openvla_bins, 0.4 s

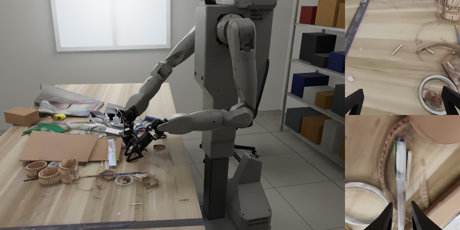R -271 189 1952, -7 90 43, -81 20 -55, 21. L -216 202 1537, -72 70 -6, -24 -16 96, 89. Base. Camera 890, 0 -94 -34

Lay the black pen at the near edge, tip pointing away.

131 141 126 131 128 129 59 128 128 128 128 128 128 252 128 128 128
